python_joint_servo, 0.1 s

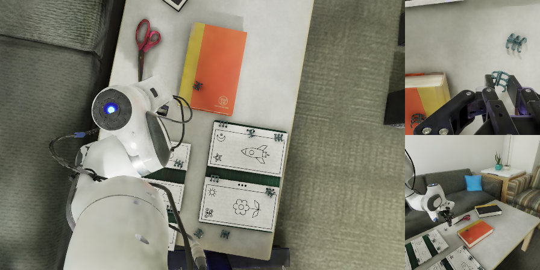R joints 28 84 -9 -73 6 166 37, 631 215 69, 16 -5 -99, 27 96 -1, 23. Camera 506 109 965, 5 -5 -100, 0 -100 5
arm.servo_j([0.491, 1.471, -0.160, -1.277, 0.097, 2.890, 0.639])
arm.gripper.move(0.023)

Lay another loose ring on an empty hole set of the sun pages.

arm.servo_j([0.507, 1.427, -0.133, -1.397, 0.074, 2.949, 0.592])
arm.gripper.move(0.008)
